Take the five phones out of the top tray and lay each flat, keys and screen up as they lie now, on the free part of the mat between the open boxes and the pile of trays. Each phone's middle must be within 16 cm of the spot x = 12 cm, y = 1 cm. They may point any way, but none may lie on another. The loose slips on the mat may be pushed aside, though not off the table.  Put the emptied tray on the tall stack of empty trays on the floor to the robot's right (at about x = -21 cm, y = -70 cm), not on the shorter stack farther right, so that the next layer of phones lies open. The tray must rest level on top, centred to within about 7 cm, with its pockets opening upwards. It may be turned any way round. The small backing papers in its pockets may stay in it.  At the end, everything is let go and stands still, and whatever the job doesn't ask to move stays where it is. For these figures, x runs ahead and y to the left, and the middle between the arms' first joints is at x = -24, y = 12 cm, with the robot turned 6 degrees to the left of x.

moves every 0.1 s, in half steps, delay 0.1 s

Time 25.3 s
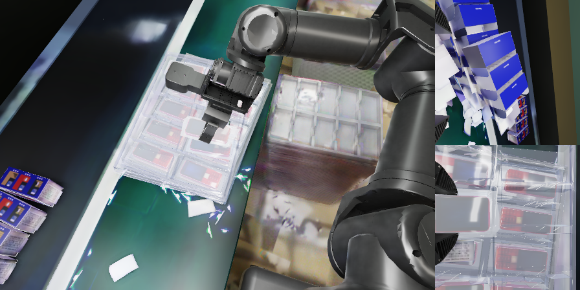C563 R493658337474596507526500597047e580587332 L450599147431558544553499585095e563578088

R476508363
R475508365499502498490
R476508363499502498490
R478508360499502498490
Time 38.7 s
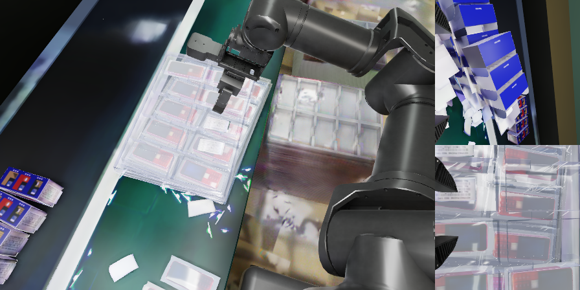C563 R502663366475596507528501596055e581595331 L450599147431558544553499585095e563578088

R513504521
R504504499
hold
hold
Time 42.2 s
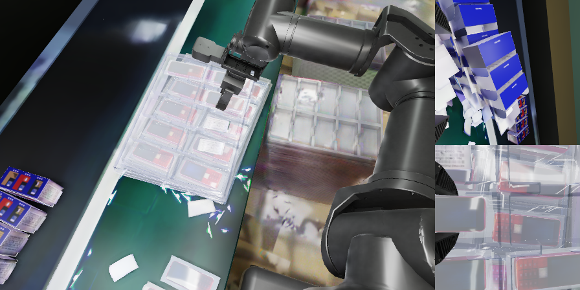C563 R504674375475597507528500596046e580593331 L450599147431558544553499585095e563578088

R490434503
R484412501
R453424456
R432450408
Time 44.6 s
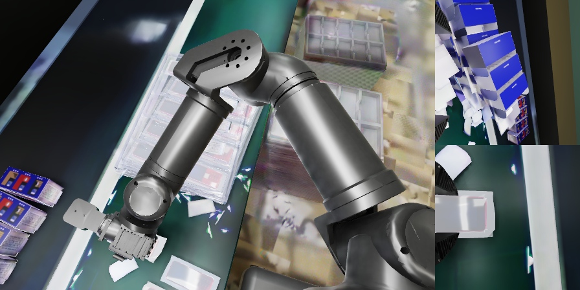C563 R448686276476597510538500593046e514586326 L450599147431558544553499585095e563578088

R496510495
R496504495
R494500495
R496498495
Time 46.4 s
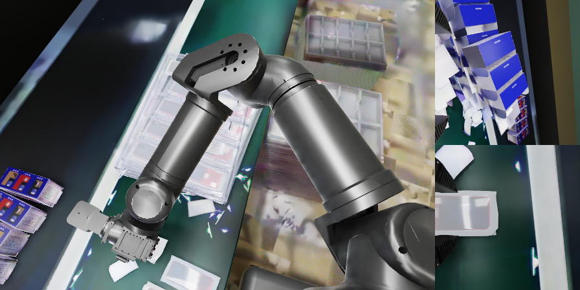C563 R449685276477597510538499593054e515586326 L450599147431558544553499585095e563578088

R503384516
R519394555
R537416587
R552452614501500502500
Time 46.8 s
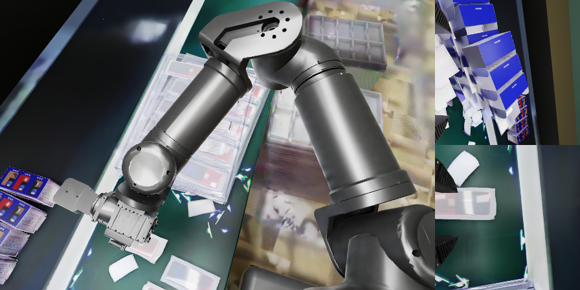C563 R452666284477597510537500593054e526579331 L450599147431558544553499585095e563578088

R557478616501496502500
R563496621
R559498624500500500500
R560500626500498500500
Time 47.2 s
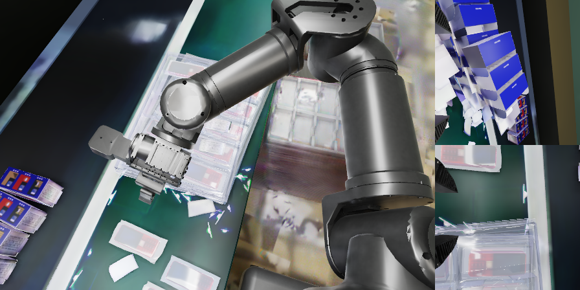C563 R465662307476597509534500594054e550581336 L450599147431558544553499585095e563578088

R558500626498498501500
R558496626499498503500
R558494626
R558494626501498502500
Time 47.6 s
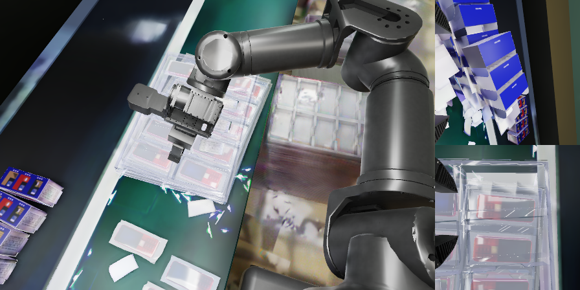C563 R478662332476597508531500595054e566585336 L450599147431558544553499585095e563578088

R558496626
R558494625500500500500
R559494622500498500500
R557492623
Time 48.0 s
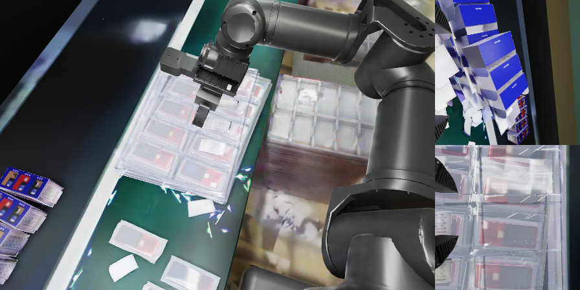C563 R491663358476597507528500596054e573588334 L450599147431558544553499585095e563578088

R561494621501498502500
R562498619
R566502618
R557504597
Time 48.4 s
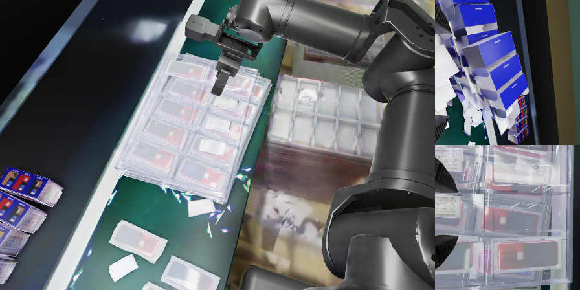C563 R502662383474596507525500597054e576589333 L450599147431558544553499585095e563578088

R545504576
R521502540
R506500513
hold
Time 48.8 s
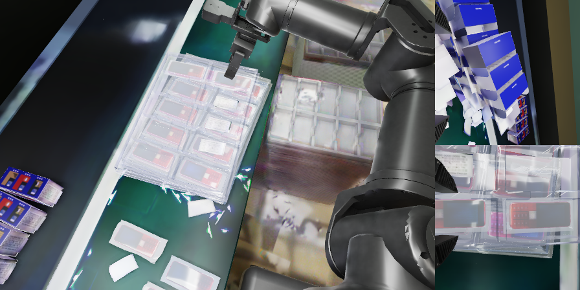C563 R510662395475597507527500596054e576588333 L450599147431558544553499585095e563578088

hold
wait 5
R504522499
R508542498500498500500
R512550498
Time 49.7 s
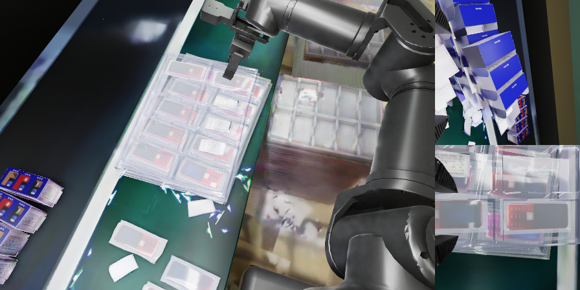C563 R509663395474596508526499597054e576588333 L450599147431558544553499585095e563578088

R510546499
R506536500
R504528499
R504520499
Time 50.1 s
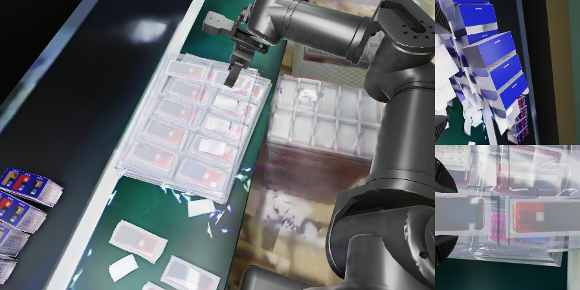C563 R510672395474596507526500597054e576589333 L450599147431558544553499585095e563578088

R504514499
R502506499500500500460
R502504499500500500460
R502504499499500498460
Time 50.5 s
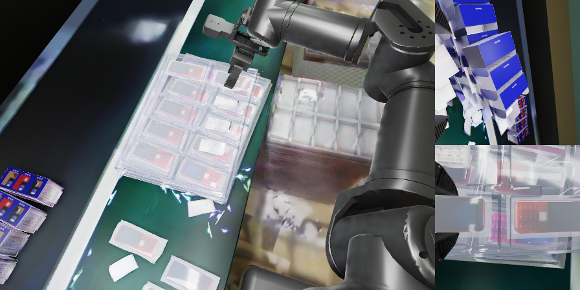C563 R510674395475596507525500597046e575589333 L450599147431558544553499585095e563578088

R504504499499500498460
R504504499500500500460
R504502499
R504502499
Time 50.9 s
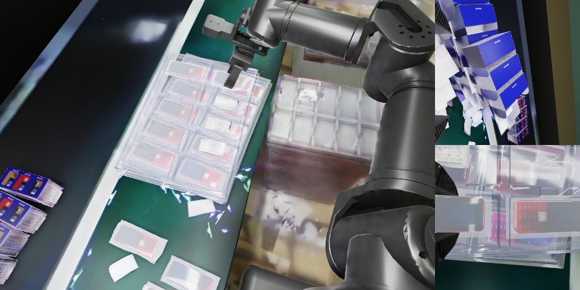C563 R510674395474596507525499597046e575589333 L450599147431558544553499585095e563578088

R504502499
R504502499
R504502499
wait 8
R503484501
R501468502
R491436505
R484412503
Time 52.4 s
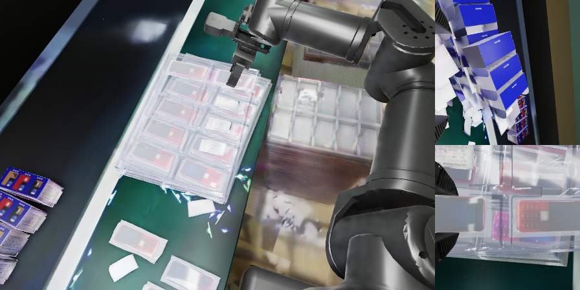C563 R512671395476597506526500597046e576589333 L450599147431558544553499585095e563578088

R474426451
R467450399
R463472369
R463482367501498504490
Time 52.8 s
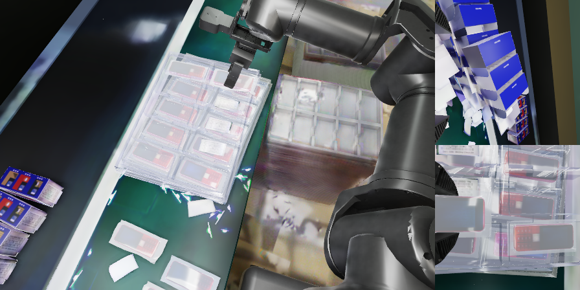C563 R509660381477597507527500596046e580590332 L450599147431558544553499585095e563578088

R469490365501500504490
R467490368501502504490
R471492360501506502490
R470492342501506502490
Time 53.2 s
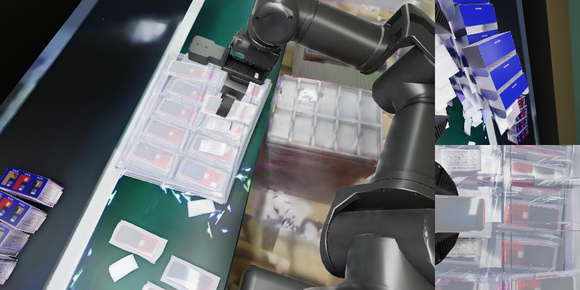C563 R503660358475597507527500596046e584593330 L450599147431558544553499585095e563578088

R475496326500508500490e524474490
R480498322499510498490e519472494
R486502333499506496490
R483504352499502498490
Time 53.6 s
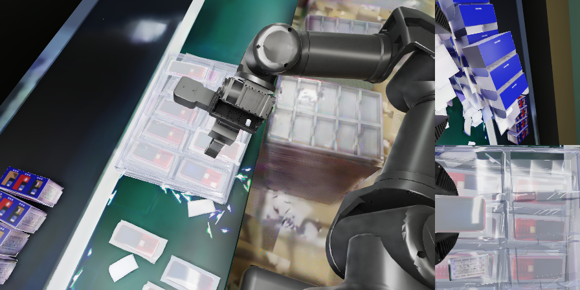C563 R498659327475596509533500594046e586590329 L450599147431558544553499585095e563578088

R479502360500502500490
R481502357500502500490
R481504357500502500490
R481506357
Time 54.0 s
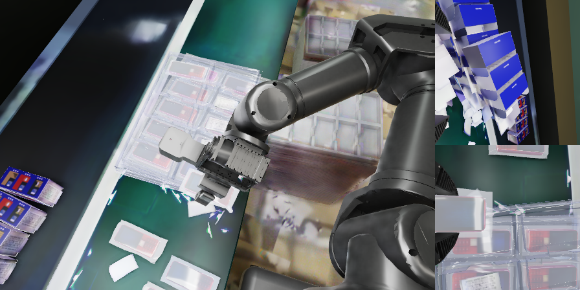C563 R493659299476596511538499593046e578588332 L450599147431558544553499585095e563578088

R484536369497498499490
R485566385
R498598425
R505614463
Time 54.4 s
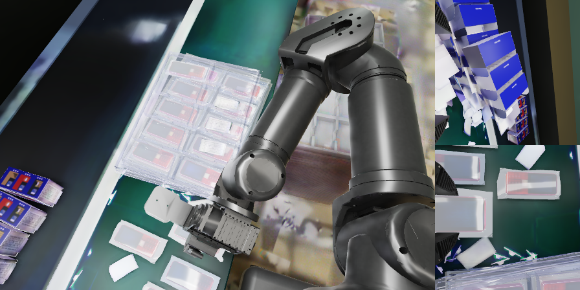C563 R489669275475596510538500593046e554589336 L450599147431558544553499585095e563578088

R507598489
R505572496
R498542501
R498526501
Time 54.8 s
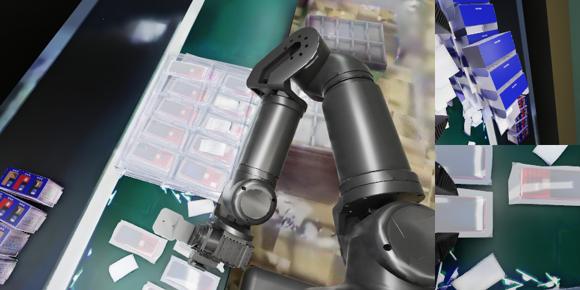C563 R490686272476597509537500593046e544595335 L450599147431558544553499585095e563578088

R494510500
R496502499
R494498500
R494498500
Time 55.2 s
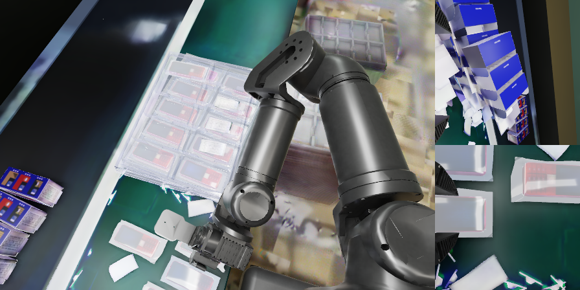C563 R490688272477597510537500593046e543596335 L450599147431558544553499585095e563578088

R494498500
R494498500
R496498499
R496498499
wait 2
R497500499501502502514
R498500501500502500509
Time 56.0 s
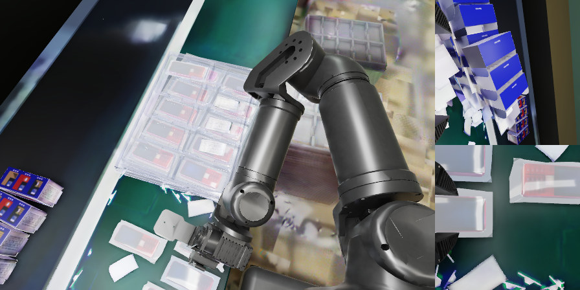C563 R490688272476597509537500593046e543596335 L450599147431558544553499585095e563578088

R504500499499500498507
hold
hold
hold
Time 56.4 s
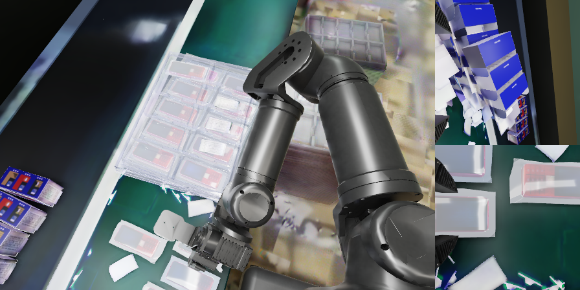C563 R490688272476597509538500593054e543595335 L450599147431558544553499585095e563578088

hold
R500472500
R500446500
R497410509
R493386519
R484396562502498506500
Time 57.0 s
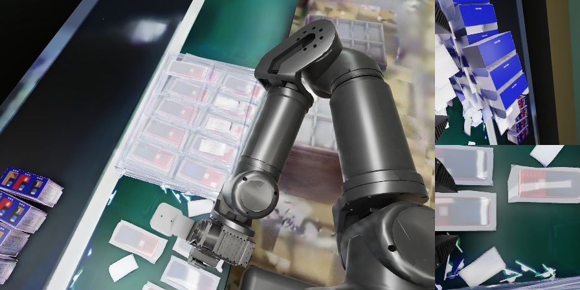C563 R491679273478597509538500593054e547592336 L450599147431558544553499585095e563578088

R478416599504498507500
R477452629506502505500
R473478636506500505500
R479494643505500503500
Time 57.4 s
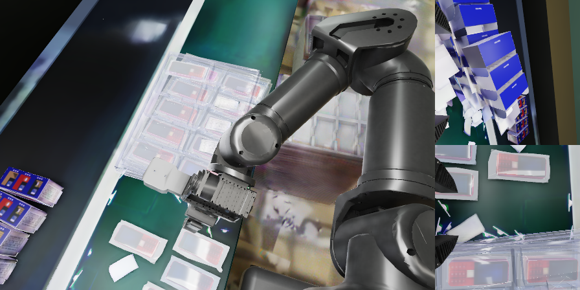C563 R488662293475596511535499594054e567587335 L450599147431558544553499585095e563578088

R480498644505498503500
R482498644505498503500
R484498643506498505500
R483498641508498504500
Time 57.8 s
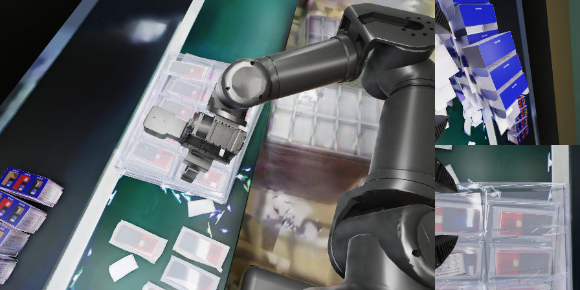C563 R484662321473595513532496595054e574587334 L450599147431558544553499585095e563578088

R485500641507498502500
R483498639505496503500
R483498639505496503500
R484496637507498502500
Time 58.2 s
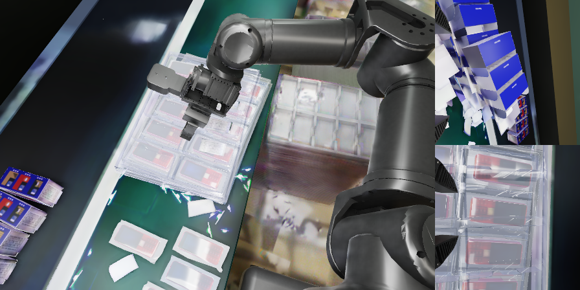C563 R481662350470594516528493596054e572586334 L450599147431558544553499585095e563578088

R485498634507498502500
R483498635505498503500
R485500634505498503500
R488506629
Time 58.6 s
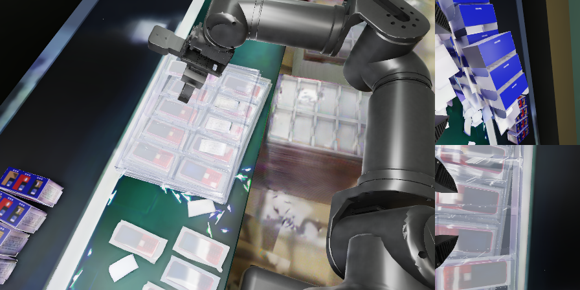C563 R477661378466592519525489596054e564584336 L450599147431558544553499585095e563578088

R491510626502498499500
R493508607
R502510587
R502508547
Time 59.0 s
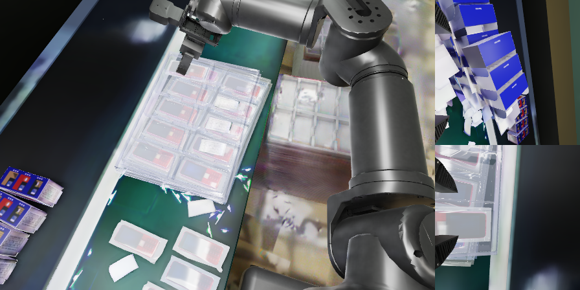C563 R474661401465591520524488597054e553583337 L450599147431558544553499585095e563578088

R505506515
R504506501
R502504499
R502504499
